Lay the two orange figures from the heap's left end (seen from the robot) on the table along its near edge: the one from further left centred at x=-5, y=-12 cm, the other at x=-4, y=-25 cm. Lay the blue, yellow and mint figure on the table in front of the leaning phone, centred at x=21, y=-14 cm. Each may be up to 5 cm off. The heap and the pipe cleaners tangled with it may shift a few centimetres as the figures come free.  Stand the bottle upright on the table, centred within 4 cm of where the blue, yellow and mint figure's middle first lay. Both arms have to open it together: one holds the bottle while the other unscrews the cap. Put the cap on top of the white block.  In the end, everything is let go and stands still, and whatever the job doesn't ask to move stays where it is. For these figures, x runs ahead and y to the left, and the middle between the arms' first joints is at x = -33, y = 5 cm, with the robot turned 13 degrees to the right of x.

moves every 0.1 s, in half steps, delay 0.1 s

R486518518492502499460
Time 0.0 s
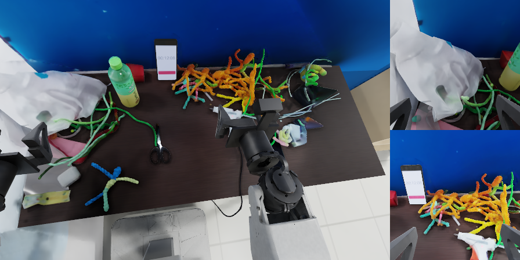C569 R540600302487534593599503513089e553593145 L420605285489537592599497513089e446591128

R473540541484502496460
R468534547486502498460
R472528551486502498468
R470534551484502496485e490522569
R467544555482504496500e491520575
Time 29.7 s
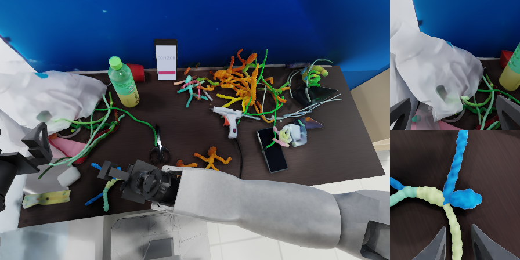C569 R467653262446582516529501596027e598578229 L420605285489537592599497513089e446591128

hold
hold
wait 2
R498500498500500500473
R498500498500500500473
R498500498500500500485
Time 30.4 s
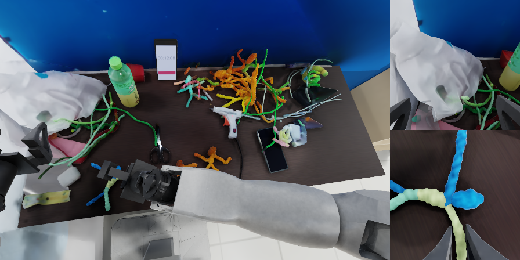C569 R467653262446582516529501596005e598578230 L420605285489537592599497513089e446591128

R498502498500500500495
R498502498500500500495
R500500500500500500495
R502474502
R504446504
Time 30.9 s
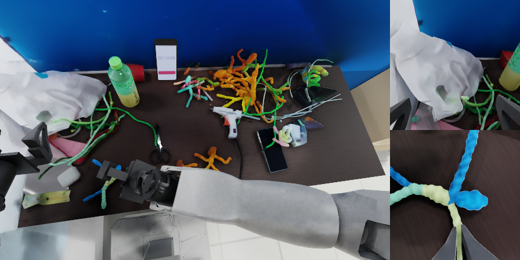C569 R466653262446583516529501596005e598577230 L420605285489537592599497513089e446591128

R510424519
R519416543
R520448537
R512482518
R506504499
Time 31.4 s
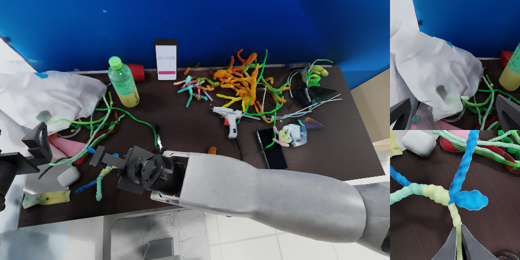C569 R468636269445581518529499596005e602574233 L420605285489537592599497513089e446591128

R505508489
R505506495
R502504496
R502502498
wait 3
R517502524500502500495
R534502550500504500495
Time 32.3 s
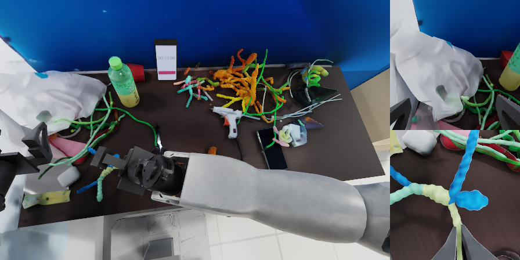C569 R468638267445582515528501596005e602573233 L420605285489537592599497513089e446591128

R538504555
R539498567504506498495
R537496567
R541498567502504500495e519464528
R532496554e515470526
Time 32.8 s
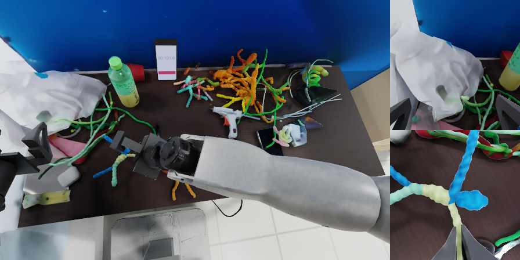C569 R477640279446582516531502595005e606568236 L420605285489537592599497513089e446591128

R533494560504506498495
R535496562
R539500563500504500495
R534498554
R532494558
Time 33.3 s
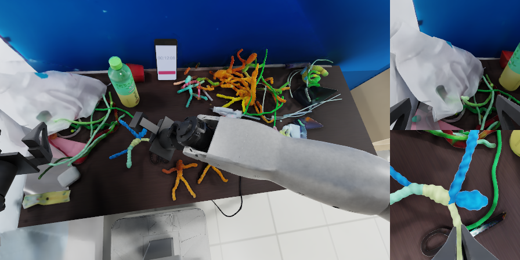C569 R487641293448583519535500594005e609563240 L420605285489537592599497513089e446591128

R532496558502504500495
R536496571
R530498554
R528494556502504498495
R527494562
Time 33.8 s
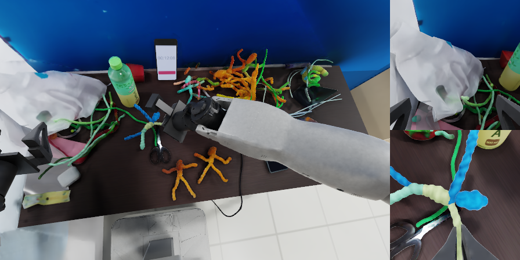C569 R494641304449584520537501593005e610559242 L420605285489537592599497513089e446591128

R530494574502504500495
R523494561
R509498559
R501504563
R498508570
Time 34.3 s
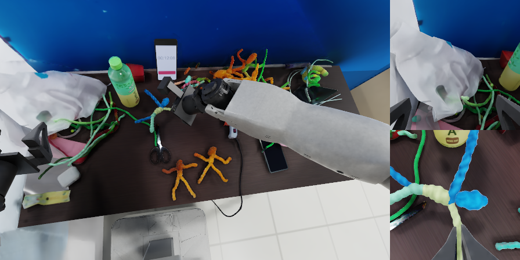C569 R500642318449584520539502592005e609558246 L420605285489537592599497513089e446591128

R498500556
R492512533
R492526517
R489532509
R491528507
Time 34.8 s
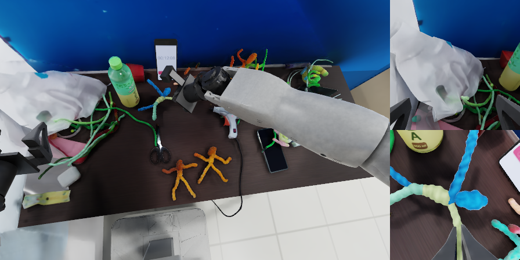C569 R500647328449584522540500592005e604558250 L420605285489537592599497513089e446591128

R491520509
R491514507
R491514505
R494514503
R493514505
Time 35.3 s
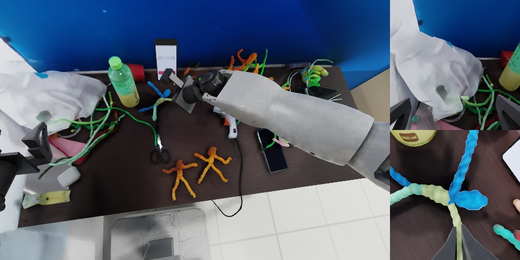C569 R500651330449583522540500592005e601560251 L420605285489537592599497513089e446591128

R491514505
R492508503
R492502499
R494500497
R494500499
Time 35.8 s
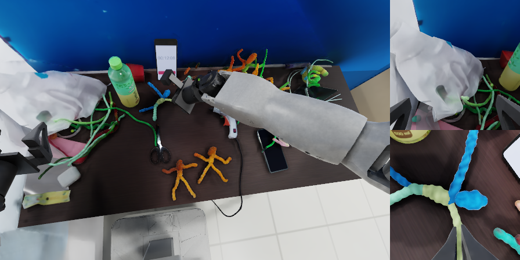C569 R500653330449583522540500592005e599561251 L420605285489537592599497513089e446591128

R494500499
R494500497
hold
hold
hold
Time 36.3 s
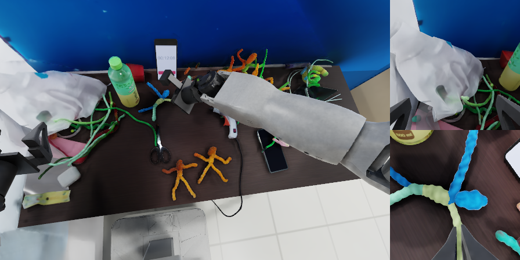C569 R499653330449583522539500592005e600561251 L420605285489537592599497513089e446591128

R506470497502500502540 L515498514500506500466
R511442493502500504540 L529498528500510500466
R515448496502500504540 L527496527500508500480
R505460507506500515540 L532494536500512502500
R487468505509496527539 L545494546500516502500e463516538
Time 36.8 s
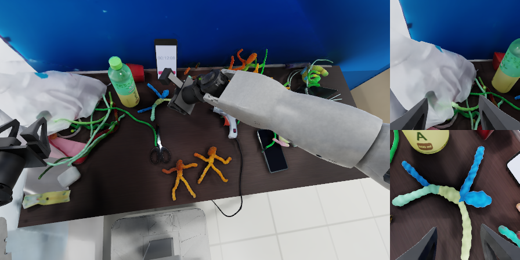C569 R499645328445580523538500593060e604559249 L425604289495537593600497507055e443593132

R488478501506496521525 L538496539500514502500e466514532
R487490492504496521509 L532490540502514502500
R474488495507494527500 L537494545500516502500
R482494496506496521500 L536500536500512502500
R484496500506498521500e494522483 L537490543502512502500
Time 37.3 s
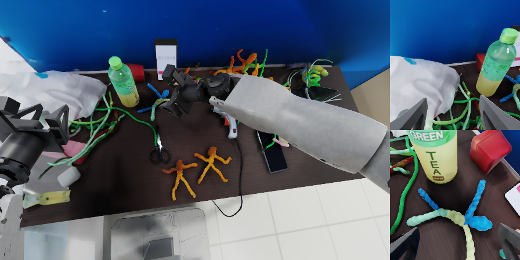C569 R494641327428565524532502595084e605561246 L436604299507537592600497493055e438596141

R472486501509496529500e488528482 L543492547500516502500
R476492497505496523500 L536498536500514502500
R477500491504494521500 L534492540502512502500
R470492497509494527500 L541494545500514504500
R478494501508498521500 L536500536500514502500
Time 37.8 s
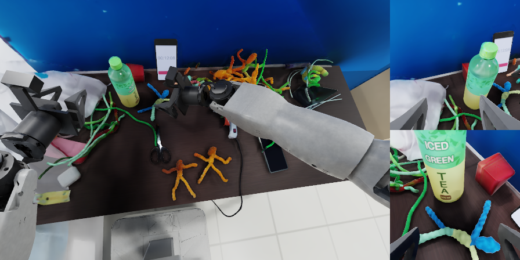C569 R487638327414545524527501596084e602565244 L446603308517538591598498482055e434599151

R476494499504498521500 L532490540502512502500
R476488501505496523500 L528492539500512502500
R477488503507496523500 L534496536500512502500
R486494500503498512500 L521494525502508502500
R488496501501500510500 L514496520500506502500
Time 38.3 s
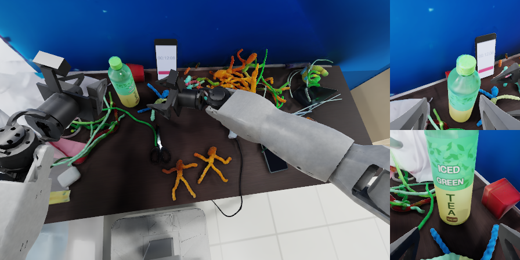C569 R482636326407529522523501597084e598570242 L454600317526537589596499473055e432600161

R489492505503500512500 L516500518500506502500
R489492505505498513500 L518502518500506500500
R490496501503498508500 L514496516500506500500
R492496503501500508500 L510496515
R493492505501500508500 L513498514500504502500
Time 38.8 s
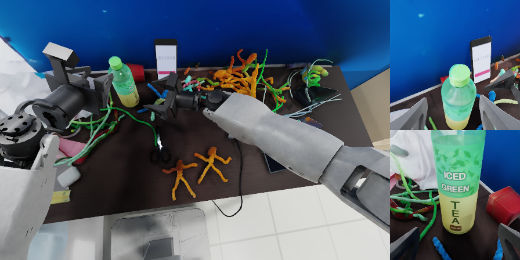C569 R479635325405521521521501598084e595572242 L457600320529537588595500469055e431601166

R493492505501500508500 L513500512500506500500
R492494503503500508500 L513500510
R494494503501500506500 L507500509
R496496504 L505500505
R499496506
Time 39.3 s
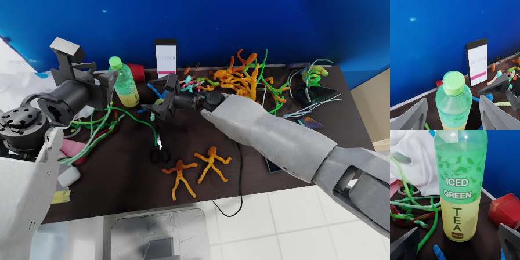C569 R478635325403516520520501598084e593573242 L459601322532538587594499466055e430601168

R501496508
R501494506
R501494506
R502496504
hold
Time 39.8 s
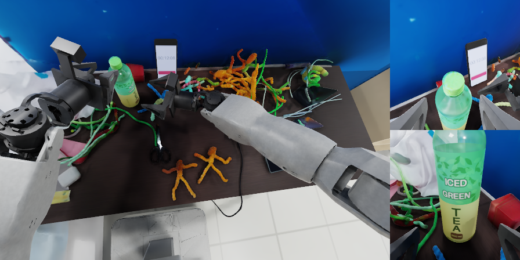C569 R478635326403516520521501598084e591574242 L459600322532537587594499466055e430601169

hold
R473504509 L505506511
R450510514 L508510517
R450506510 L504506517
R453498509 L506504521
R461504510 L509508523
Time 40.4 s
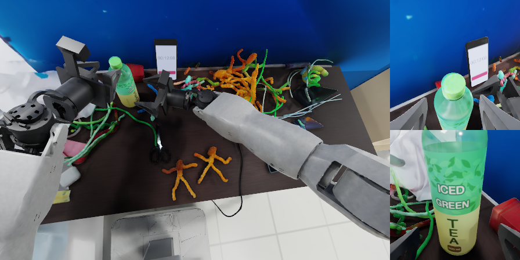C569 R470635328403515520521502598084e585575244 L460603325532538587594500466055e431601172

R467510510 L511508523
R471508507 L508504521
R474504501 L504502519
R479504504 L502502514
R485504504 L505502511
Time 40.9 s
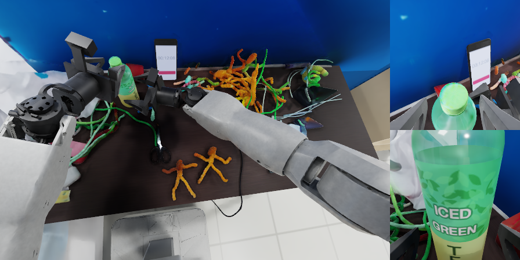C569 R464636330403515521521502598084e580577246 L462605330532538587594500466055e432601176

R485506504 L505502511
R483504504 L505502511
R483504504 L505502511
R490502501 L503500508
R496502502 L502498504
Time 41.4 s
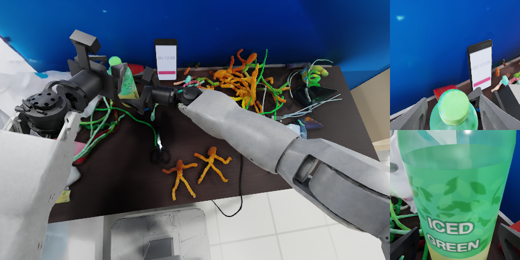C569 R460637330403515521521502598084e577577247 L463606332532538587594499466055e433601178

hold
hold
hold
hold
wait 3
R500500500500500500460 L500500500500502502460
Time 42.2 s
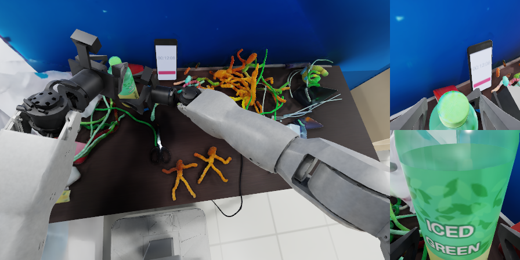C569 R460637331403515521521501598084e576577247 L463606332532538587594500466055e433601178

R500502498500500500460 L500500500500502502460
R500500498500500500460 L500500500500500500460
R500500500500500500460 L500500498500500500472
R500502500500500500460 L500502498500502500472
R500500500500500500460 L498504498500500500472
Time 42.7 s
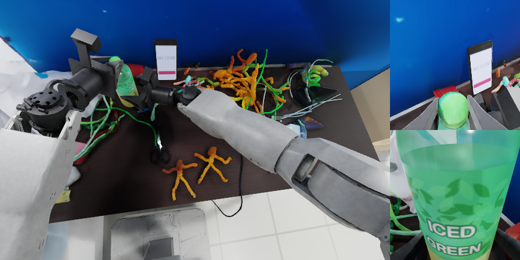C569 R460637331403515521521501598061e577577246 L463605332532538587594500466029e433601178

R500500500500514500490 L500500500500494500490
R502500502500526500490 L500500500500490500490
R504504498500536500490 L502502500500484500490
R507504495500538500490 L506500497500480498490
R507506495498540500490 L504502496498478498490
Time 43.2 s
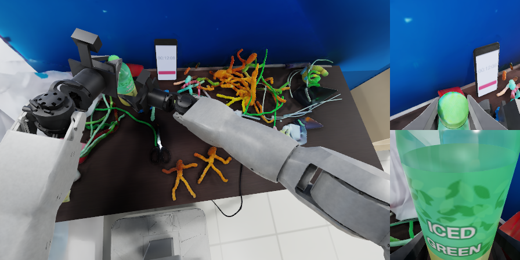C569 R460637332411516543544500590061e579580242 L462605333522537590597501476029e438601177

R507506495498538502490 L504502496498480498490
R505506495498538502490 L504502496498480498490
R501502494498538500490 L502502496498480498490e531498494
R499502494498540500490e475534453 L500500498498478500490e525498497
R499502494498540502490e467536452 L500498498500480500490
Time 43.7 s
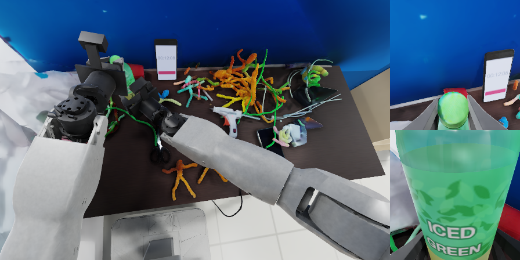C569 R461637333432516571572498569061e578585233 L462605333505537593600501495029e450601176

R499504494498540504490 L498498498500480500490
R497506492498538502490 L498498498498476500490
R498504496498540502490 L500496498500478498490e517498506
R498502498498524502490e464518478 L502498500500488498490e481502508
R496502498498522502490 L500504500498490502490
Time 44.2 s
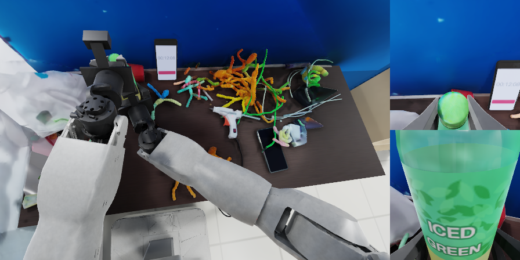C569 R462637332460516590591501541061e569591225 L463603332489536592599499512029e456600176

R496504498500514500490 L496492500498494502490
R498502500500510502490 L500476500e483502510
L502472500e468504512
L504472502
L502480500
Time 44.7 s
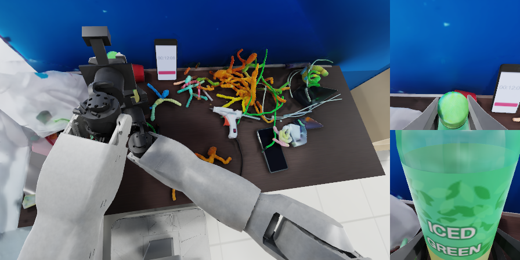C569 R462637332466516593594500535061e565593223 L461600333485537592599501515029e451601177

R504504500 L502484500
L502484500e473502511
L502482500e466502514
L500480502
L486488502
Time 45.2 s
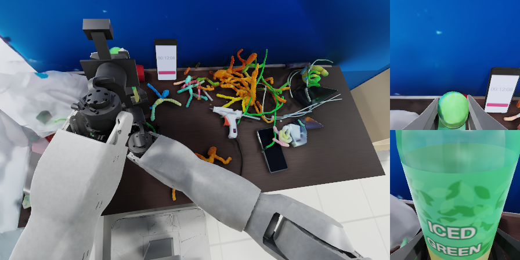C569 R461637332465516592594500535061e565593223 L463596332487537592599500514029e448601179

L494496501
Le489500505
Le489500505
L496500500
L498500500
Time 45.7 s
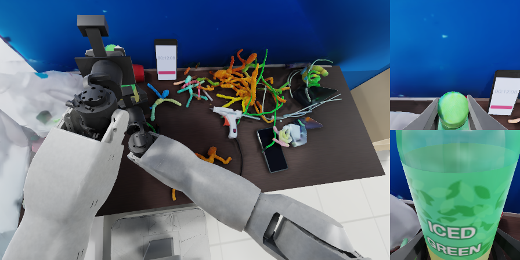C569 R461637332465516592594500535061e565593223 L462595333486538592599500515029e446601178

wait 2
L485500474500494500490
L470500446500490500490
L476506451498492500490
L472528448496492500490
L466532446498490500490e476500443
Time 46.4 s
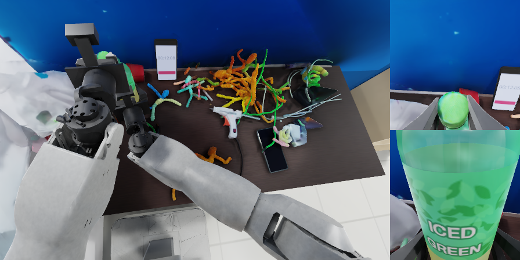C569 R461637332465516592594500535061e565593223 L459596324482538591598500519029e446601171

L463528439500488500490e475498437
R500476496 L467542438498492502490
R501454494 L471550438498492500490
R501440492 L469548440500490500490
R495440471504492504490 L467548442500490500490
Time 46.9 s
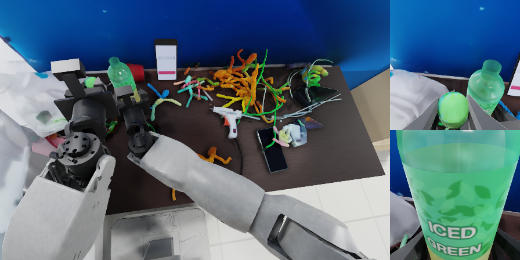C569 R463635330465519592593499535061e569593222 L451603311474537589596500528029e442600157

R492444451504484504490 L467548442498490500490
R495454439504482504490 L467546442498490502490
R500474434502482502490e550498468 L468546442498490502490
R496484427502478502490e545498463 L468546444500490500490
R495488423502478504490 L467546442500490500490
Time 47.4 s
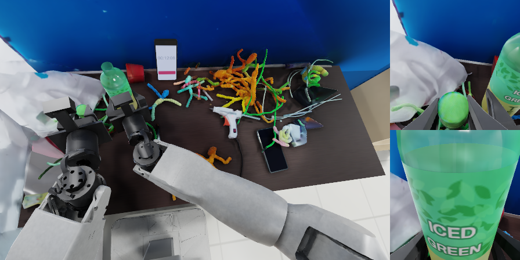C569 R462628316451519585587500550061e579591218 L443613298467537587593500536029e441597144

R496486451504488504490 L480532461498494500490
R497480459505488505490 L480532461498494502490e512488465
R496474449505484505490 L475536457500492500490e515484459
R488472426505476505490 L466542448500488500490
R497482453504486504490 L487538458496494498490
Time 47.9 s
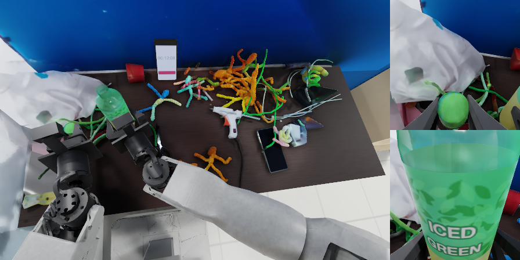C569 R461627301439518577578500562061e588589213 L435620287461536585591501542029e442594135

R497486453502488504490 L487538458498494500490
R495482443502484504490 L477536455500492500490
R488472428503478506490 L468544446500490500490
R495478455505486505490e520496480 L479538457496492500490e516484470
R497484457504488504490e519496478 L485538460496494500490e517486474
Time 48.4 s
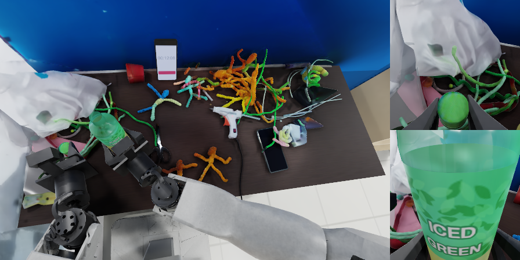C569 R460628286428519567568500573061e596587209 L431629277456537582588501547029e443591127

R495482441502484504490 L481538459500492500490
R487476422503476506490 L477544455500492500490
R495478453504486504490 L484536464
R497490457502488504490 L491534473
R494490447504484504490 L490536479500498498490
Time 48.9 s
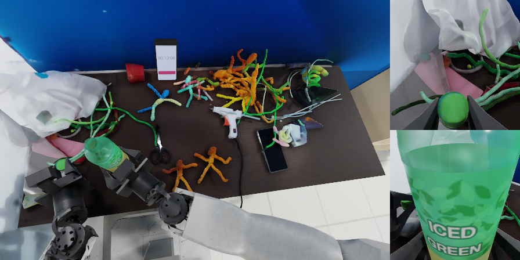C569 R461629273420520557558501581061e601585206 L427637269452538580586501551029e444588122

R490488434503480506490 L488540481
R491486453501488506490e510498481 L490532485
R495502477504496504490e496506479 L495524489
R495512489504500504490 L497522492
R491514489501498506490 L495522493
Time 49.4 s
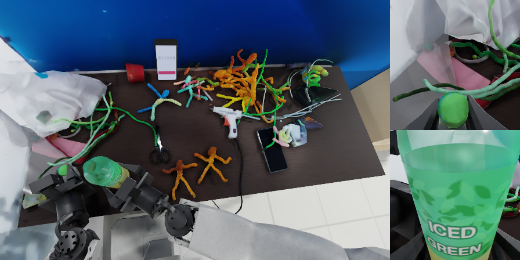C569 R461633262415520549550500586061e604584203 L426643267452537580586500551029e444588121

R487504492501498506490 L495518493
R485498492503498506490 L495514495
R487494494503498506490 L496512496
R487494492501498506490 L495510495
R489496493501500506490 L495510495
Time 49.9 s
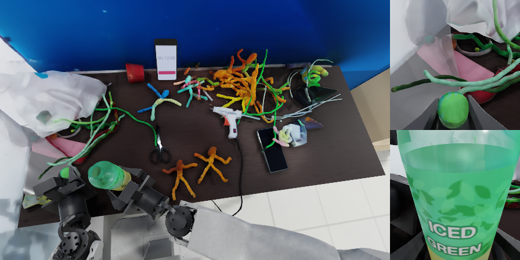C569 R461637261415519549549500587061e602585202 L426646266452538579586500552029e444588121

R489500493 L494510497
R491502493 L496512498
R491500493 L496508498
R493494495 L496504498
R493494495 L496502500
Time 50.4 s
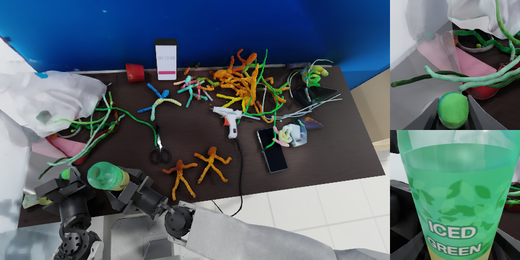C569 R460637261414517549550500587061e601585202 L426648265452538579586500552029e444588121

R493494495 L496502500
R493494495
R492494497
R494494497
R496496498
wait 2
R500500500500498500525 L500502500500498500524
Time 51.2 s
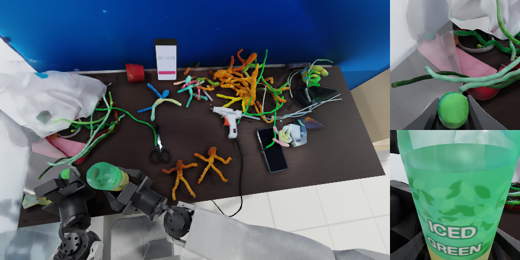C569 R459637261414516549550500587061e601586202 L425648265452538579586500552029e444588121

R500500500500498500525 L500502500500498500524
R500500500500500500522 L500500500500500500521
R502500500500500500506 L502496500
L504496500
hold
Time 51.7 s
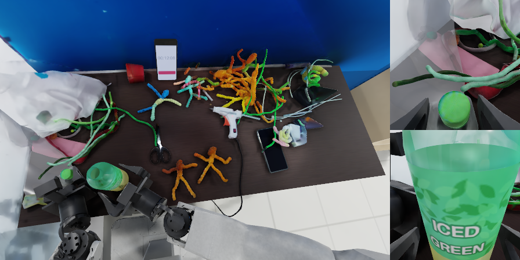C569 R459637260414516549549501587085e602585201 L425648265452538579585500552051e444587121

hold
R521498490 L502470500
R541494479 L500440500
R543496479 L500442500
R549494476 L501448492
R547484477 L501450490
R543478475 L501448492
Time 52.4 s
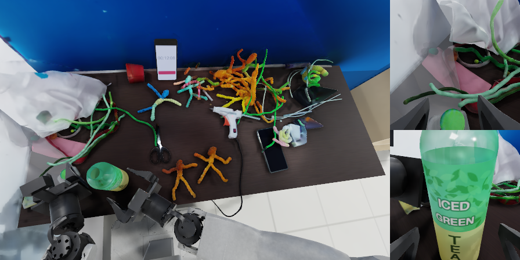C569 R467634256414515548549501587085e608581199 L425635265452538579585499552051e444586118

R534490482 L502462496
R523486489 L502484496e511496495
R515480494 L502496496e510498497
R511476495 L502502496
R510484497
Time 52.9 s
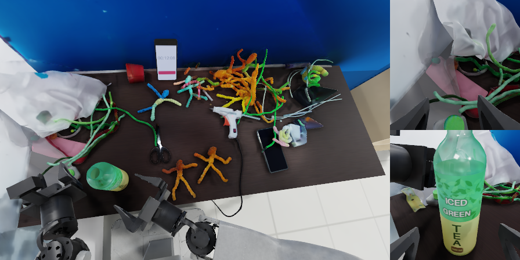C569 R472629252414515548549501587085e614577197 L425630265452537579585500552051e444585116

R510488497
R510490497e509494489
R508488497e510494487
R509488493
R505494493
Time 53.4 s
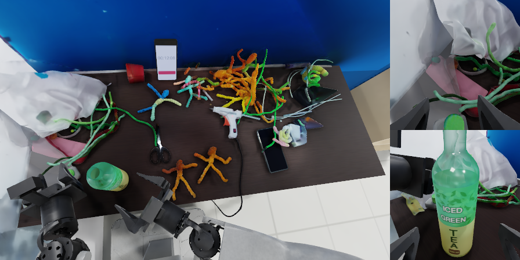C569 R474625252414515549550501587085e616575196 L425630265452538579586500552051e445585116

R504500496
R504502498
hold
R502504498
hold
hold
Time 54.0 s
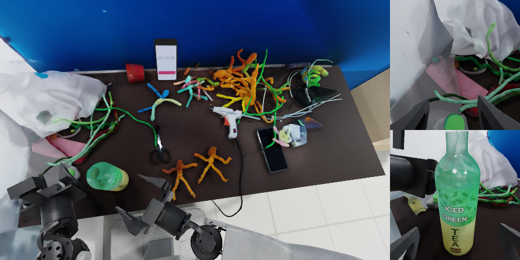C569 R474625252414516549549501587085e617575196 L425630265452538579586500552051e445585116

hold
hold
hold
hold
hold
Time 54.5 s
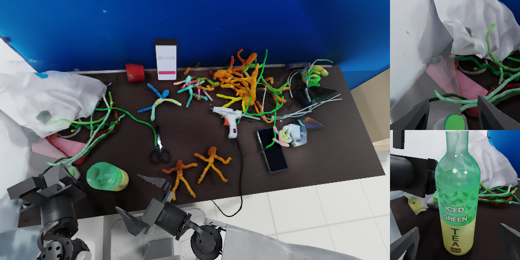C569 R474625252414516549549501587085e617575196 L425630265452538579586500552051e445585116

hold
hold
hold
hold
hold
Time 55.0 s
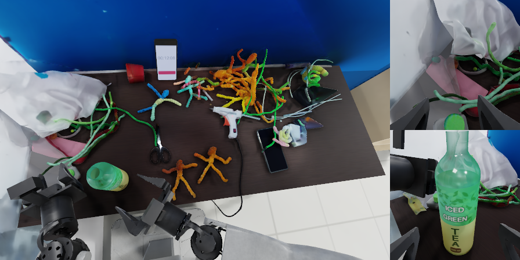C569 R474625252414516549549501587085e617575196 L425630265452538579586500552051e445585116

done
